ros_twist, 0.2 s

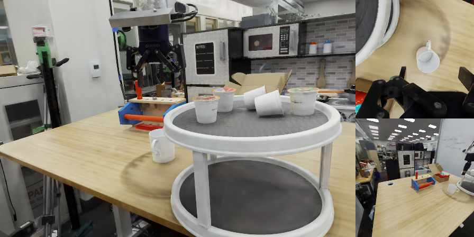R 493 -38 220, 0 6 -100, -25 97 6, 88. Camera -17 -419 310, 81 52 -27, 52 -85 -9

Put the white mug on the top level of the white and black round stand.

twist: {linear: {x: 0.050, y: 0.047, z: -0.113}, angular: {x: -0.09, y: 0.03, z: 0.02}}
gripper: {position: 0.088}
